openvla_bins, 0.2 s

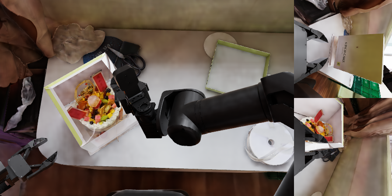R -87 -59 785, -42 -48 77, 85 -50 15, 20. L -353 179 915, 68 -51 52, 69 69 -22, 61. Camera 992, 0 -30 -95

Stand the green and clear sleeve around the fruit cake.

127 129 131 128 128 128 36 128 128 128 128 128 128 163
